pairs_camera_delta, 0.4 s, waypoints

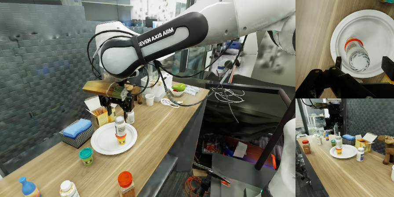R -123 70 610, -2 86 51, -96 -17 24, 64. Camera 530, 0 -87 -49

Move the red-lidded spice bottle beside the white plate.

position x=+19 y=+21 z=-69 rotation rx=-0.6 ry=-11.3 rz=-8.0 grip=+6
